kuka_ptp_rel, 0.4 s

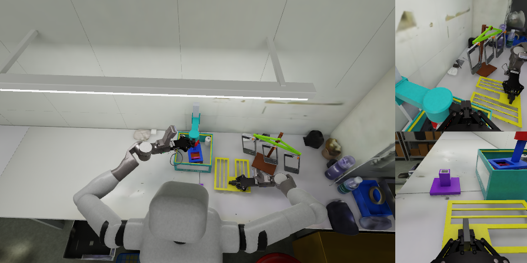R joints 67 67 -118 -69 72 -47 65, 341 -255 46, 5 94 -34, 100 -5 0, 10. L joints -47 47 53 -106 -57 23 -22, 475 -20 266, 36 -90 -25, -93 -38 0, 0. Camera -126 -46 1235, 57 1 -82, 3 -100 1

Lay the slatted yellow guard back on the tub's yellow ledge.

R: PTP_REL {A1 3.33, A2 6.72, A3 1.83, A4 -8.57, A5 0.63, A6 -2.57, A7 1.36}
R: GRIP(0.0)
L: PTP_REL {A1 -2.12, A2 -0.01, A3 -1.75, A4 -1.36, A5 -2.21, A6 3.49, A7 0.46}
